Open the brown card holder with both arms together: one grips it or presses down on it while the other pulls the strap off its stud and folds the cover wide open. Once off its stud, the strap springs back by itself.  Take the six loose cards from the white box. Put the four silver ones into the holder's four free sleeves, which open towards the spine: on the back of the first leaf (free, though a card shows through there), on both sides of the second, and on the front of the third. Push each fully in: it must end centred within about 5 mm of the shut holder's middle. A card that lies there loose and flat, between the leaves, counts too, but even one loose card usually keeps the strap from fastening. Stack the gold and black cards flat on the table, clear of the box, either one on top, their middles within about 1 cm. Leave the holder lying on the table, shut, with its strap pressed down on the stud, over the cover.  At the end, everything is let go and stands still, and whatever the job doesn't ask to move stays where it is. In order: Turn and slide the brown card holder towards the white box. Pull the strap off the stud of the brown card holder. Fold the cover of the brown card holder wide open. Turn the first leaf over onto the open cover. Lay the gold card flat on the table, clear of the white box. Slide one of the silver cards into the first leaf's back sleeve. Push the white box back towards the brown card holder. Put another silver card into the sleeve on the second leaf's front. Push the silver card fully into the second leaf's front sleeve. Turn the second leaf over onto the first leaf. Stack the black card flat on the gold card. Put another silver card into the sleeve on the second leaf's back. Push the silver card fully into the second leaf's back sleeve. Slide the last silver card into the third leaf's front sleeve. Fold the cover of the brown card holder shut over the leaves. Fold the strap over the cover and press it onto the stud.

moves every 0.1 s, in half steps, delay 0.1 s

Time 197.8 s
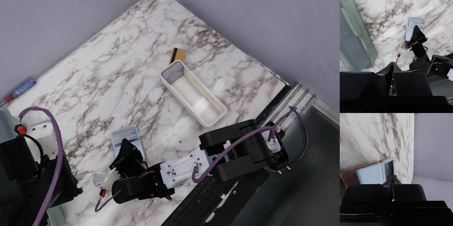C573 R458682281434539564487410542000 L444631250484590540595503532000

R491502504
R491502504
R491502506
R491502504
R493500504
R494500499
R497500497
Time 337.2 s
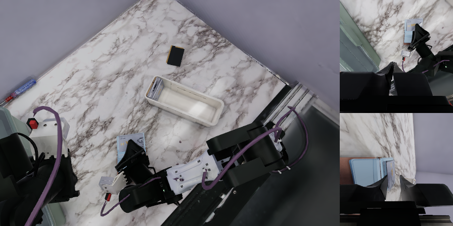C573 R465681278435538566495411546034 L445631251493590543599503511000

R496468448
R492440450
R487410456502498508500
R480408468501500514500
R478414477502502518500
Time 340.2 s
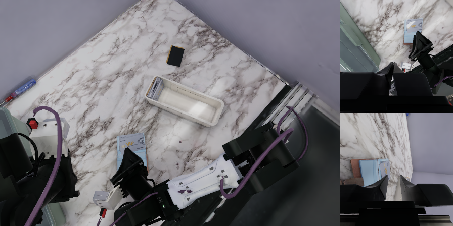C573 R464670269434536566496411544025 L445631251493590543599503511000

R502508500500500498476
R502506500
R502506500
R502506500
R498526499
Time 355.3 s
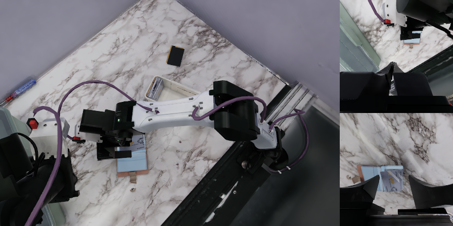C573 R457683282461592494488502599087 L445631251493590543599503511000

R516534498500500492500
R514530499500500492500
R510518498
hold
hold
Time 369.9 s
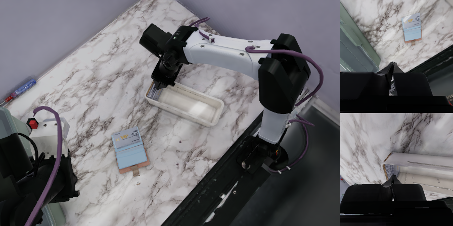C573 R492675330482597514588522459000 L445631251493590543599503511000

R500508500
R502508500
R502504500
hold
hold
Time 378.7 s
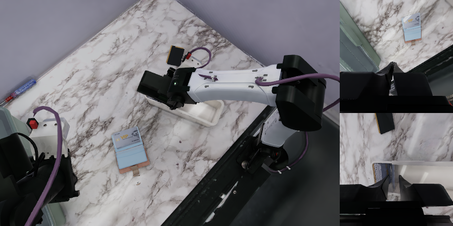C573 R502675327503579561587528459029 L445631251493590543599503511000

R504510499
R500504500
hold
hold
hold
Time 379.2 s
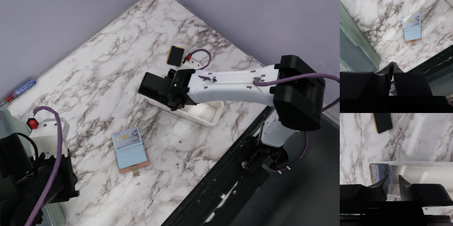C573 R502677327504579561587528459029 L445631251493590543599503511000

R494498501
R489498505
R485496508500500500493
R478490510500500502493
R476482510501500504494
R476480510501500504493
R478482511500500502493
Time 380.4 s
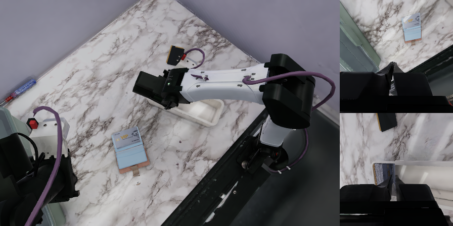C573 R498678328503579561587528459005 L445631251493590543599503511000

R499490502
R500490500
R498490500
R498492500
R498494500
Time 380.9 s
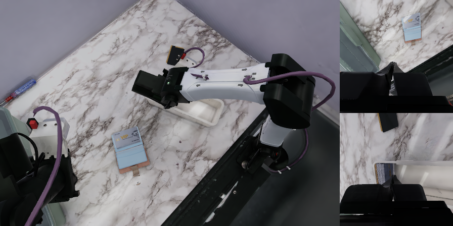C573 R498677328503579561587528459000 L445631251493590543599503511000

hold
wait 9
R500484500
R502470500
R502436500
R506408499
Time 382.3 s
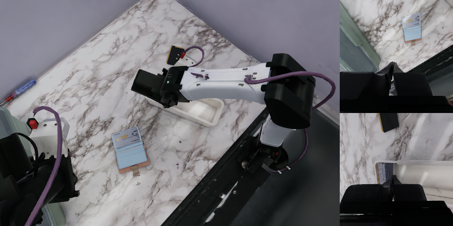C573 R498674328503579561587528459000 L445631251493590543599503511000

R508382498
R513374495
R518408491498500492500
R523448486496500491500
R518486473488474495500
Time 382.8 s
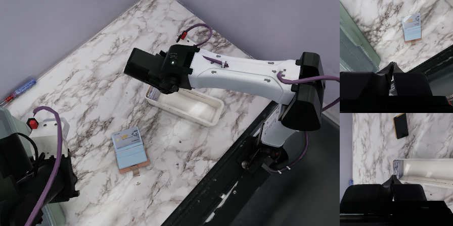C573 R495652329499578562585533460000 L445631251493590543599503511000

R505504462483448504500
R484504452478424518500
R465502449476410528500
R443506450475404533500
R431514445474398535500
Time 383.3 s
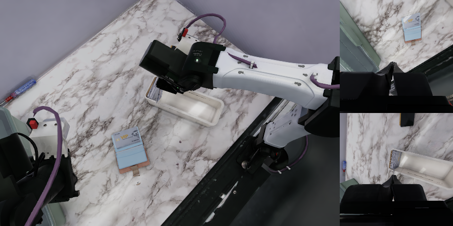C573 R497652322478584549593534484000 L445631251493590543599503511000

R426520440474396535500
R427520435474394537500
R424520434474394539500
R423528430473394540500
R425538428470392538500
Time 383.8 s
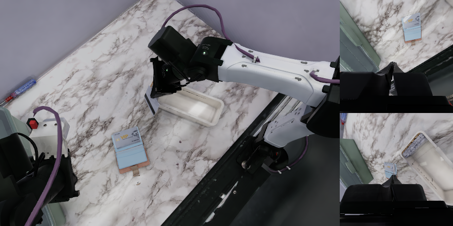C573 R486654314445582512582551527000 L445631251493590543599503511000

R426532425471394540500
R422518426470394546500
R424508426471396550500
R430512422469396549500
R442520413466396545500
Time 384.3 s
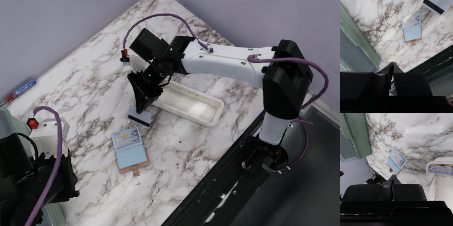C573 R472662303439570463546569555000 L445631251493590543599503511000

R452528403462396540500
R461530390460394539500
R475530387464414529500
R490530389466434521500
R512532415471462507500
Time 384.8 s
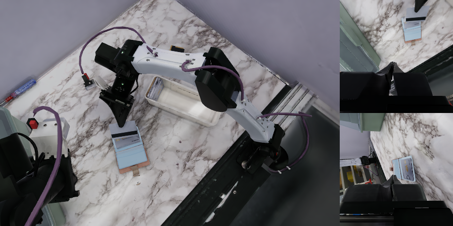C573 R458669290459552425496581559000 L445631251493590543599503511000

R514532447476480504500
R510538473480492503500
R508546484482496500500
R507550486483498498500
R501548487485498499500
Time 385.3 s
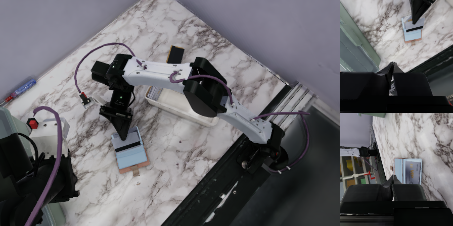C573 R459674282468547418486584553000 L445631251493590543599503511000

R501538487485500499500
R501528487485500499500
R503522489485500497500
R503516489485500497500
R503516489485500497500
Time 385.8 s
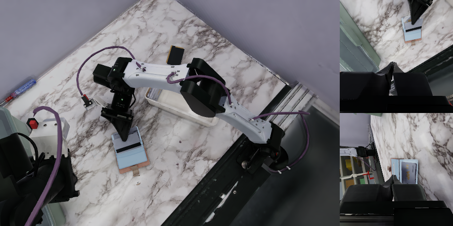C573 R459677282468547418486584553000 L445631251493590543599503511000

R503516487485500497500
R503514489485500497500
R504512491489500498500
R501504496494500499500
R500496498
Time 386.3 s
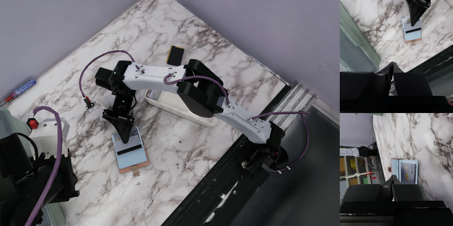C573 R460680281469543415487587548000 L445631251493590543599503511000

R498494500
R498496500
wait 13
R499504504
R498510507
R498512507
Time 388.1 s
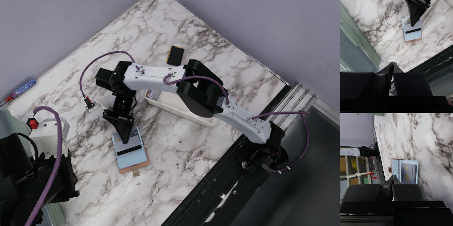C573 R459680280469541415486587547000 L445631251493590543599503511000

R498520507
R501528506
R501530504
R503530503
R503530503
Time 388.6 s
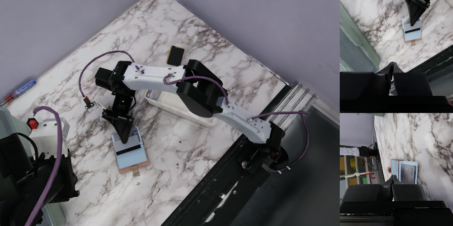C573 R459680281468541415485587548000 L445631251493590543599503511000

R503526503
R505526503
R505526503
R505524503
R507524502
R505524503
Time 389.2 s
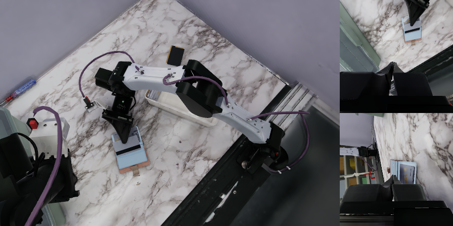C573 R459681281468541415484587548000 L445631251493590543599503511000

R505522503
R505516503
R503508503
R503506503
R503506503
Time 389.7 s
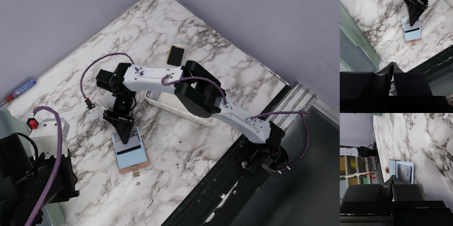C573 R459683281468541414486587547000 L445631251493590543599503511000

R502506501
R502504501
R502504500
R502504500
R501502498
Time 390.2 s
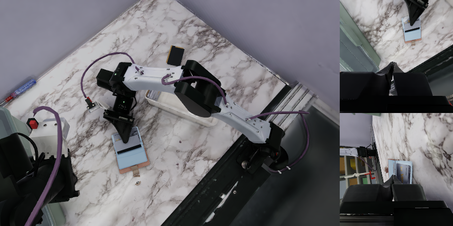C573 R459683281468542415486587548000 L445631251493590543599503511000

R501502498
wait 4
R501502498
R501504498
R501504498
R501504498
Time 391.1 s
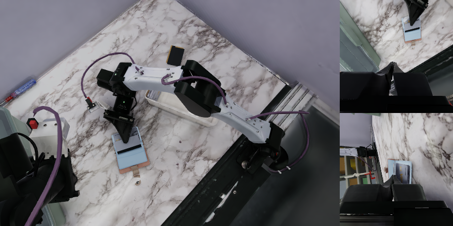C573 R459683281468541415486587547000 L445631251493590543599503511000

R501504498
R501504498
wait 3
R502494501
R502484501
R503484495
R503484489
R505484488
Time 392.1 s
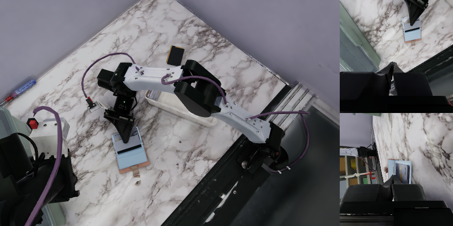C573 R459684281468540414486587546000 L445631251493590543599503511000

R504488491
R498490492
R497494495505498503500
R499500494505498503500
R499500494506498501500
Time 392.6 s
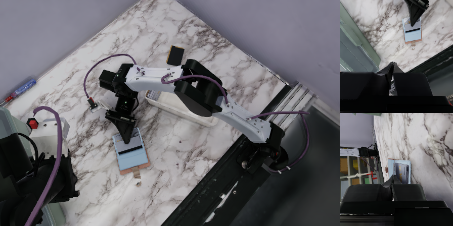C573 R460684281468539414488588545000 L445631251493590543599503511000

R499500494506498501500
R499498494507498502500
R499498494507498502500
R497498495507498502500
R497496495507498502500
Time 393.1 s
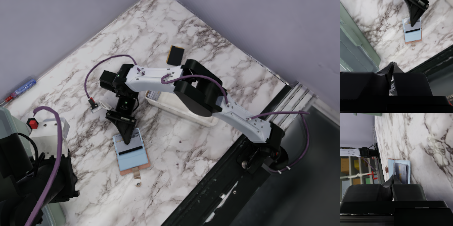C573 R460684281467538413488589544000 L445631251493590543599503511000

R497496497509498502500
R497496497509498502500
R497490497509498502500
R496482499509498502500
R496476499509498502500
R496470499509498502500
R496470499509498504500
R495470497509498504500
R496470493507498504500
R497470488507498504500
R497472488507498504500
R498472490505498503500
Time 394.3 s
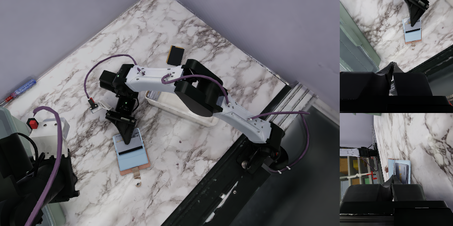C573 R460684281467540414488588545000 L445631251493590543599503511000

R498474490
R498474490
R498474490
R498474490
R498476490
R498476492
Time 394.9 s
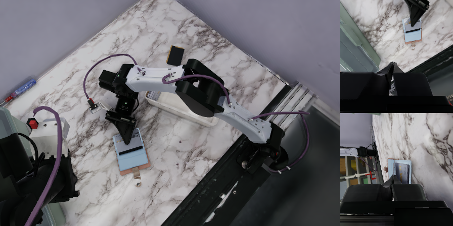C573 R460683280468542415487587548000 L445631251493590543599503511000

R499478494
R497480497
R497482503
R495482505
R495482505
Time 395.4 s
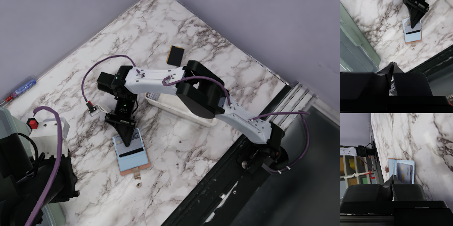C573 R461683279470543415487586549000 L445631251493590543599503511000

R495484505
R495484505
R495488503
R494490501
R496492499
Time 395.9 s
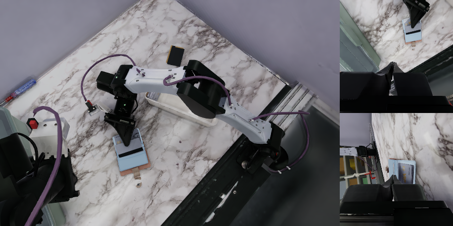C573 R461682279469543415487586549000 L445631251493590543599503511000

R498496500
hold
hold
R500504502
R500504502
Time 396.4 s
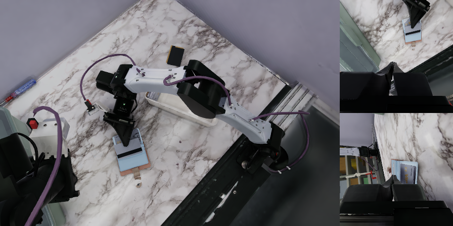C573 R460680278469541414486587547000 L445631251493590543599503511000

R500504502
R500504502
R502510501
R505516503
R505516503
R505520503
R504524501
R504526501
R504528501
R504526501
R506526501
R506526501
R506526501
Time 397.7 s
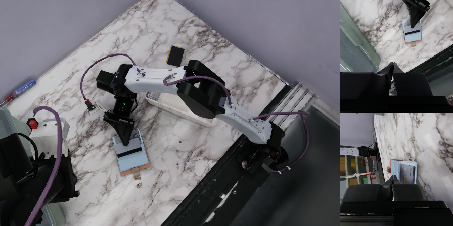C573 R460681278468541415486587547000 L445631251493590543599503511000

R504522501
R502518501
R502516500
R504516499
R504514499
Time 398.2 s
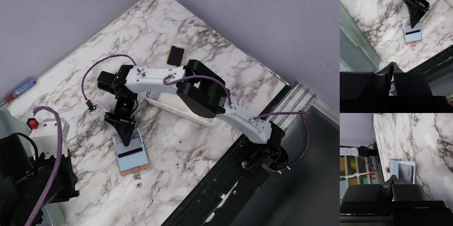C573 R460682279468541415486587547000 L445631251493590543599503511000

R502512500
R502510500
R500508500
R500506500
hold
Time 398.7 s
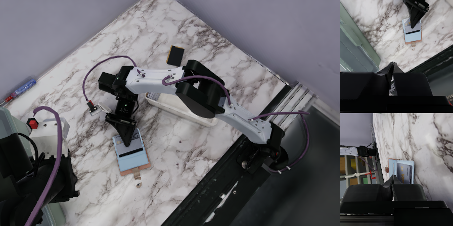C573 R461683278469541414486587547000 L445631251493590543599503511000

hold
hold
R498504500
R498506500
R498506500
R500506500
R500504500
R500504500
R500504500
R500504500
R500504500
R500504502
R500504500
R500504500
R500504500
R500504500
R500504502
R500504502
R500504502
hold
R500504500
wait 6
R501502496
R502502491
R506502482
R508500475
R510500467507498502500
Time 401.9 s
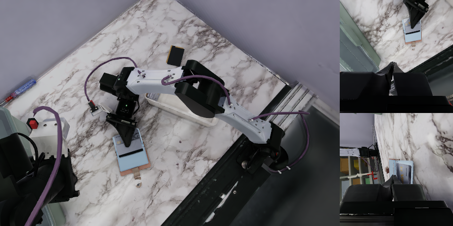C573 R461684278467538413488589544000 L445631251493590543599503511000

R510498465509496504500
R509498461509494504500
R506498466509494502500
R507498468509494502500
R507498468509496502500
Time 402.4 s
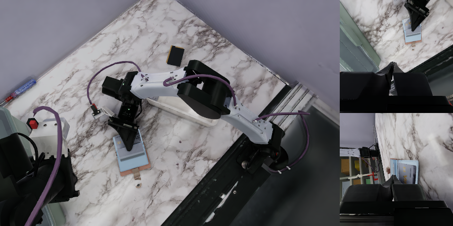C573 R462684275466538414489589543000 L445631251493590543599503511000

R508498467509496502500
R508498467509494502500
R508498467509494502500
R508500473509494502500
R509498477509494502500
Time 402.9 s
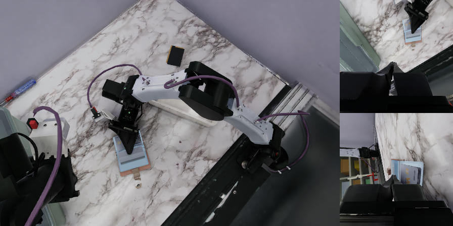C573 R463684272466538414489589544000 L445631251493590543599503511000

R505498480509494502500
R506498482509494502500
R506498482509494502500
R506498482509494502500
R506498482509494502500
R506498482509494502500
R506498482509494502500
R507496480509494502500
R507496478509494502500
R509496477509494502500
R509496477509494502500
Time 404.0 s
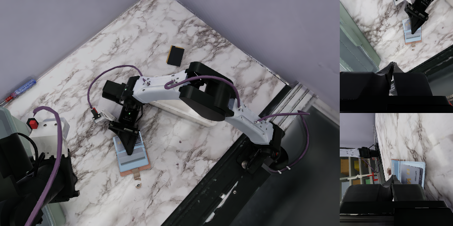C573 R463684271466538414488589544000 L445631251493590543599503511000

R507496480509494502500
R507496480509494502500
R508496482509494502500
R508496482509494502500
R508496482509494502500
R508496482509494502500
R508496482509494502500
R507494480509494502500
R509492477509494502500
R508492475509494502500
R510490475509494502500
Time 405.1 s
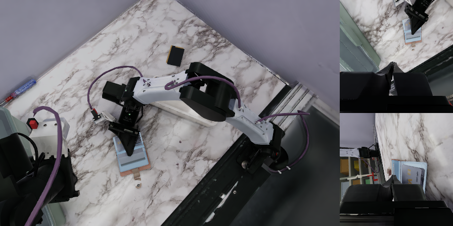C573 R463684271466538414488589544000 L445631251493590543599503511000

R510490475506494501500
R510492475506496501500
R509490477506496501500
R509490479506496501500
R508490482507494502500
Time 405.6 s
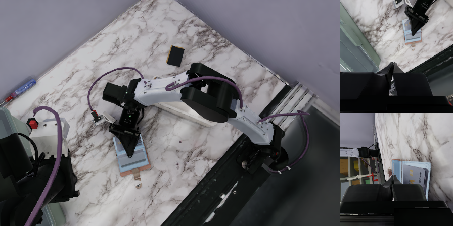C573 R464684269466538414488589544000 L445631251493590543599503511000

R508490482506494501500
R508490482506494501500
R508490482507494502500
R508490482506494501500
R508490484506494501500
R507490480506494501500
R509490477507494502500
R510490475506494501500
R511490470506494501500
R510492473506496501500
R510492475506496501500
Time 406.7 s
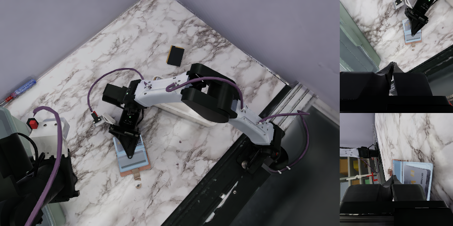C573 R464684269466539414488589545000 L445631251493590543599503511000

R510492475506494501500
R509490477506494501500
R508490475506494501500
R509492477506494501500
R511492477506494501500
R510492475506494501500
R506492482506494501500
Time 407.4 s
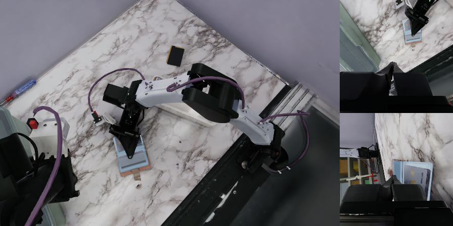C573 R464684268465539415489589545000 L445631251493590543599503511000

R503492487506492501500
R502490491506492501534
R501488494506492501534
R502486493500494500529
R502490493
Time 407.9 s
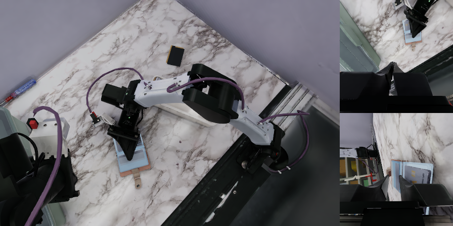C573 R463683268467542415489587548032 L445631251493590543599503511000

R500492502
R500492508
R496490517
R494486524
R492474527499496504500
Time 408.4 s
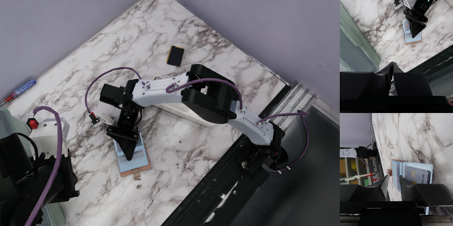C573 R463684269468543415490587548033 L445631251493590543599503511000

R493462532499498506500
R497438530498498507500
R500416525497498505500
R503420514493498504500
R508434500490498502500
